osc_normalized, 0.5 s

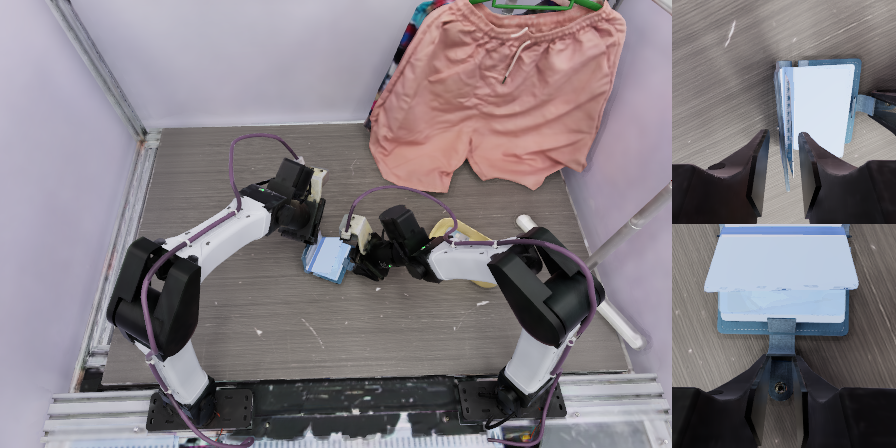R 296 -20 19, 26 71 -65, 93 -37 -4, 20. L 346 88 81, 37 -30 -88, -39 -91 15, 24. Camera -94 29 904, 49 0 -87, -3 -100 -1

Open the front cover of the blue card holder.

[0.002, -0.003, 0.000, 0.000, 0.000, 0.000, 1.00, 0.003, -0.001, 0.000, 0.000, 0.000, 0.000, 0.45]
